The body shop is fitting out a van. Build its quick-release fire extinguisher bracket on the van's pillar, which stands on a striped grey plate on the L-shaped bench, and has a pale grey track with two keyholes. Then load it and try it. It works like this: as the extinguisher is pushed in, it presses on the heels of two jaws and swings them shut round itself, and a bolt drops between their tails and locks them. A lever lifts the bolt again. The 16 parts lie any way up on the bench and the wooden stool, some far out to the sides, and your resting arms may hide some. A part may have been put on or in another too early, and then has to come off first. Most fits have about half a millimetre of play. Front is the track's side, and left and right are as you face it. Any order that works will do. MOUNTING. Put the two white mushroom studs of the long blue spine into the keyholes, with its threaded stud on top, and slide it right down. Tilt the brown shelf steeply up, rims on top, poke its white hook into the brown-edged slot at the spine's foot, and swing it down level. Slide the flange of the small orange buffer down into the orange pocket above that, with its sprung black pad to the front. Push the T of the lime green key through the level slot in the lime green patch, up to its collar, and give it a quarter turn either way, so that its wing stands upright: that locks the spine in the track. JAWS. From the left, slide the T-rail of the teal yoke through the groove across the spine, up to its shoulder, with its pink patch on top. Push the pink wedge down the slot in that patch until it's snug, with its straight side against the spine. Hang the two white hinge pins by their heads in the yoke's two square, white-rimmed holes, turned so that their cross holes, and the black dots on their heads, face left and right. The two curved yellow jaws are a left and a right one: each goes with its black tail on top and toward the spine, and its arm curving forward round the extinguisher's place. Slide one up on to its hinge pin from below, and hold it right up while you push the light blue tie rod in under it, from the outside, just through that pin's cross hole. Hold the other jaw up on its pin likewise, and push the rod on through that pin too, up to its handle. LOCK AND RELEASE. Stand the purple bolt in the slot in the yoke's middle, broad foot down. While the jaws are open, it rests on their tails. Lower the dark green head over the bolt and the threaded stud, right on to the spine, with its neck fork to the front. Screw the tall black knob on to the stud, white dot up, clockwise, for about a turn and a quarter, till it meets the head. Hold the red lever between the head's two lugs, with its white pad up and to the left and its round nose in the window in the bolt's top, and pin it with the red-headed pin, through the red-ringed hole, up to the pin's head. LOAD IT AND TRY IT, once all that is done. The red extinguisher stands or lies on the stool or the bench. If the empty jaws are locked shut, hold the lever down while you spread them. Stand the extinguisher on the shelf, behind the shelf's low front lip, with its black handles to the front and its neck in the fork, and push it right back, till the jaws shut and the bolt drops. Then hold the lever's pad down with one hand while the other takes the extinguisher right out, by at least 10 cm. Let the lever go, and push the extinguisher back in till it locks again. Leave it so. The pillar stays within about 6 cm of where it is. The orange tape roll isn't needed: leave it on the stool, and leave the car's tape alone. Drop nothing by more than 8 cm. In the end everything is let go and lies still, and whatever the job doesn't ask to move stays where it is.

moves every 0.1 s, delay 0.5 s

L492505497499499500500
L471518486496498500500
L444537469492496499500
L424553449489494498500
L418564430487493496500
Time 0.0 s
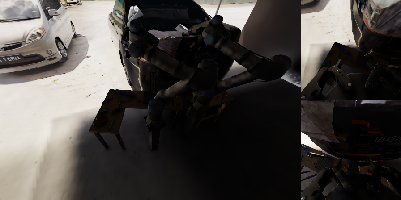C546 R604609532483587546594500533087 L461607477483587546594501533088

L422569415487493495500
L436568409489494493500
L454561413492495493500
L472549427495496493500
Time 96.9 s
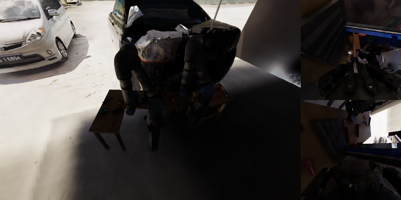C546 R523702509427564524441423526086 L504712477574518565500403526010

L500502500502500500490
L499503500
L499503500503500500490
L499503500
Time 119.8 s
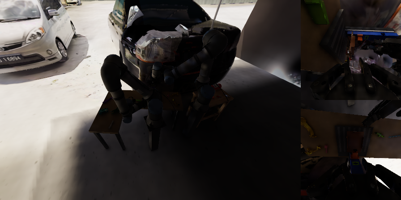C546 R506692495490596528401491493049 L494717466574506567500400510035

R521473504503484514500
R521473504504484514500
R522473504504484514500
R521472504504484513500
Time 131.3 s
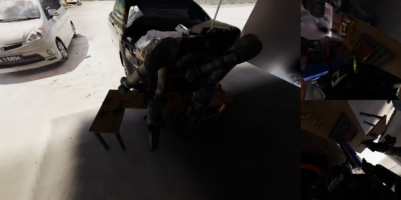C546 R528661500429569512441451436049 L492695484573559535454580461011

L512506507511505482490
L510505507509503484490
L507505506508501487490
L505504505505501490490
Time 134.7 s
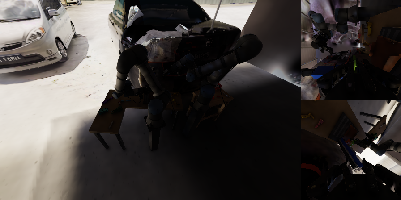C546 R528661500429569512441451436049 L504700493597499526501600500011

L500499502
L500500503
L500500503
L500500503
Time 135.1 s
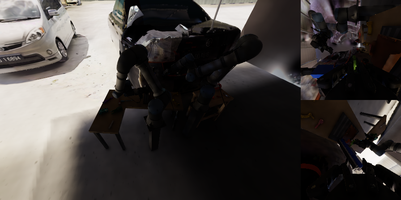C546 R528661500429569512441451436049 L504700494597499526501600500011

L500499503
L500500503
hold
L500500501
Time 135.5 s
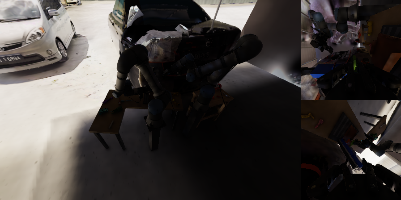C546 R528661500429569512441451436049 L504700495597499526501600500011

L500499502
L500499503
L501500503
L501500503499500500490
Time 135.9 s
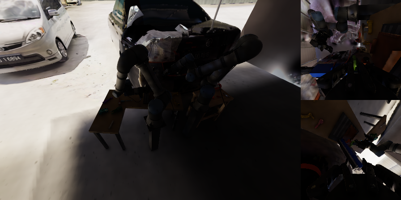C546 R528661500429569512441451436049 L504700496597499526501600500011

L500500503
L500500503
hold
L500500501
L500500502
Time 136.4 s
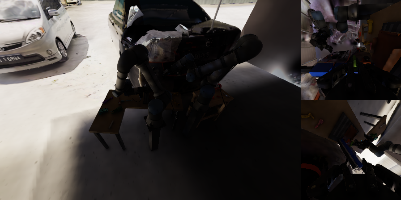C546 R528661500429569512441451436049 L504700497597499526501600500011

L500500503
L500500503
L500500503
L500500503
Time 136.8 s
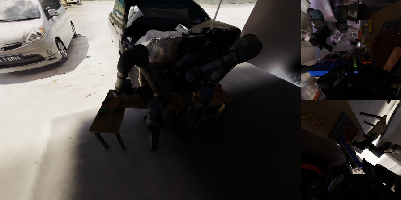C546 R528661500429569512441451436049 L504700498597500526501600500011

L500500503
hold
L500500502
L500500502
L500500502
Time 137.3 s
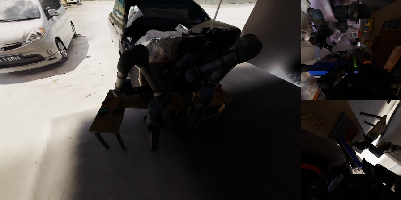C546 R528661500429569512441451436049 L504700499597500526501600500011

L501500502
L501500502
L500500502
L500500503
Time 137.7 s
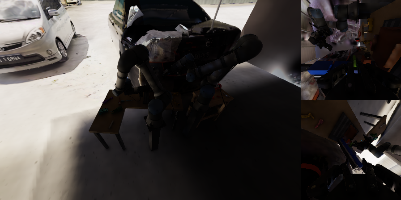C546 R528661500429569512441451436049 L504700500597500526501600499011

L500500500
hold
L499500499
hold
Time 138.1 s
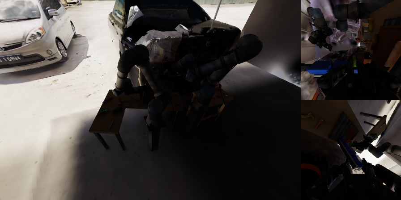C546 R528661500429569512441451436049 L504700500597499526501600499011

hold
hold
hold
L500500500500500508490
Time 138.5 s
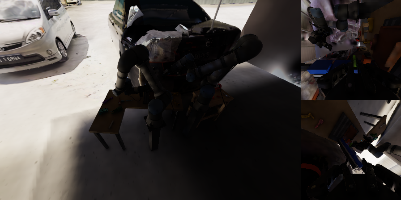C546 R528661500429569512441451436049 L504700500597499526501600499011

L500501500500500515490
L500501500501500521490
L500501500501501521490
L499500500501501522490
L499500500500500521490
L499500500500500521490
L500501500500500521490
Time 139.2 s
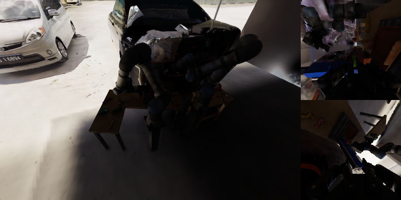C546 R528661500429569512441451436049 L504700500596511526489599499011

L500501500501500521490
L500501500501500521490
L499500500501500521490
L499500500500500521490
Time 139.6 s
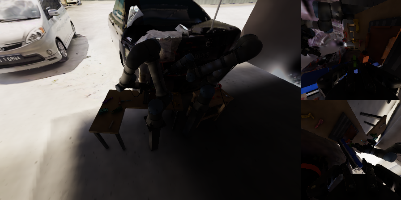C546 R528661500429569512441451436049 L504700500590536526463593500011

L499500500500500521490
L499500500500500521490
L499500500501500521490
L499500500501500521490
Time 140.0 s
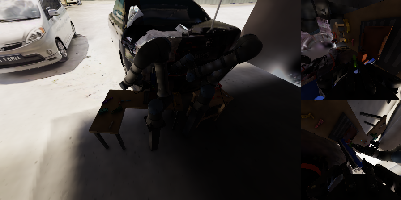C546 R528661500429569512441451436049 L503701500577558526440580501011

L499500500501500521490
L499500500500500521490
L499500500501500521490
L499500500500500521490
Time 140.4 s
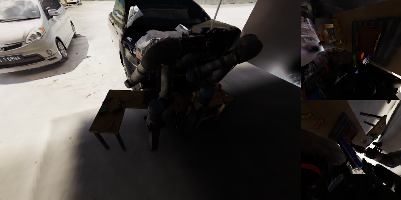C546 R528661500429569512441451436049 L503701500559576526421561501011

L498500500501500522490
L498500500500500522490
L498500500501500521490
L498500500500500521490
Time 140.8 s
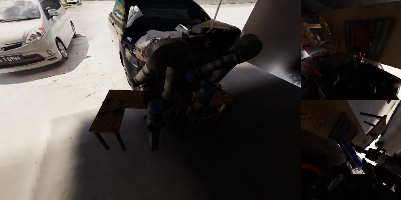C546 R528661500429569512441451436049 L503701500537589527407538501011

L499500500501500513490
L499500500500500506490
hold
hold
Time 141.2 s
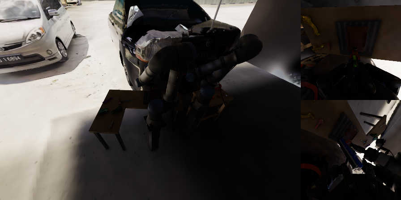C546 R528661500429569512441451436049 L502701500512596527401511502011

hold
hold
L499500500500500501525
L500500500500500501525
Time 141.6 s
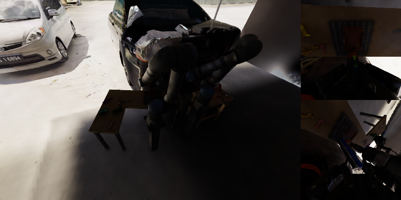C546 R528661500429569512441451436049 L502701500498596528400497502011

L499500500500500500525
L501500500500500499515
hold
hold
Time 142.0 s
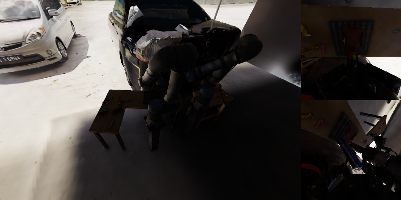C546 R528661500429569512441451436049 L502701500498596528400497502011

hold
hold
hold
hold
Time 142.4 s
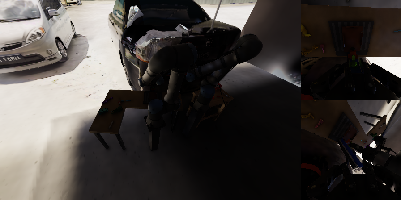C546 R528661500429569512441451436049 L502701500498596528400497502036

hold
hold
L500487497
L500474493
L500464490
L501464489
L500477493
L500490497
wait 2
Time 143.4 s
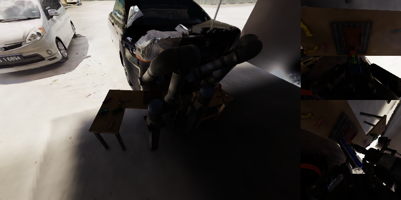C546 R528661500429569512441451436049 L502695499498596528400497502036

hold
L487504496497496498500
L460510485493486494500
L437514473490478489500
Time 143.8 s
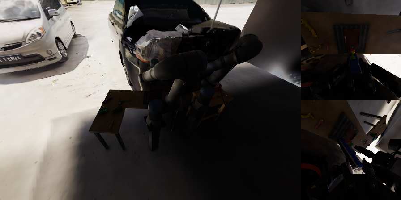C546 R528661500429569512441451436049 L502687496497596528400497502036

L444512473492479490500
L471506485496489494500
L493502496499497498500
hold
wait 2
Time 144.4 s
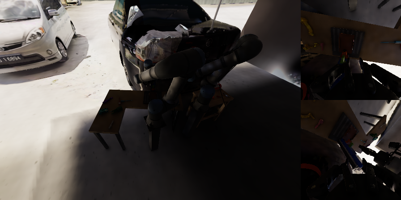C546 R528661500429569512441451436049 L488691490501598520401505484036

hold
L497500500499499500500
L488499503498496499500
L475497507496491497500
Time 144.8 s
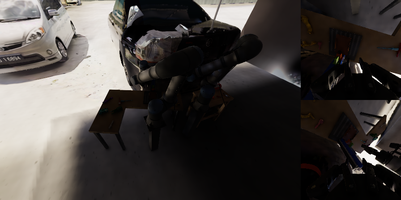C546 R528661500429569512441451436049 L483691488504598518403508478036

L461496511495486494500
L448495513493482492500
L435496513492478491500
L423498510490475490500
L413501505489472489500
L405504499488470487500
